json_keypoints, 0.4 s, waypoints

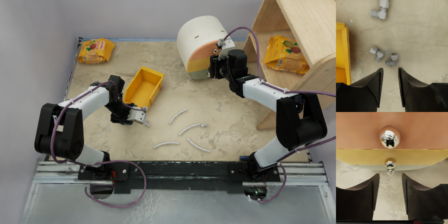R 439 -168 143, 86 26 -44, 29 -96 0, 44. L 225 235 37, -3 -33 -94, -97 23 -5, 32. Camera -168 31 879, 46 1 -89, 1 -100 -1
{"right": {"points": [335.2, -199.1, 195.4, 429.3, -137.5, 142.7, 447.7, -198.6, 142.8]}, "left": {"points": [228.0, 274.2, 150.4, 199.5, 240.6, 35.8, 249.9, 228.9, 38.4]}}

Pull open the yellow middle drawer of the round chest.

{"right": {"points": [361.3, -190.9, 193.7, 455.4, -128.9, 141.6, 474.0, -190.4, 141.5]}, "left": {"points": [228.5, 274.4, 150.5, 200.0, 241.2, 35.7, 251.0, 229.4, 38.4]}}
